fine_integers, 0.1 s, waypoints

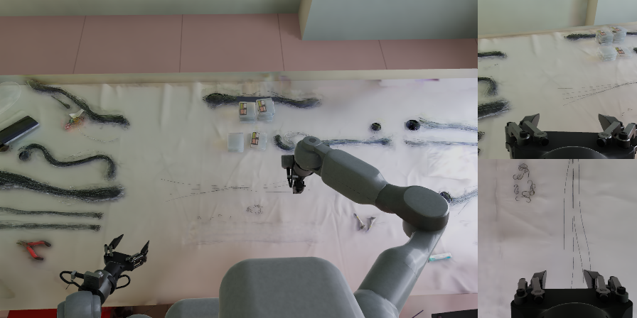R 509 -228 82, 0 0 -100, 100 -2 0, 58. L 289 327 223, 77 -23 -59, -26 -96 4, 89. Camera 58 22 1312, 42 -3 -91, -3 -100 2
50936,-22797,8226,22358,21991,18,5773,28900,32690,22346,26526,-3210,13316,8940

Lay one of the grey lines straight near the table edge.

50935,-21489,6103,22302,22030,67,2225,28900,32690,22346,26526,-3210,13316,8940
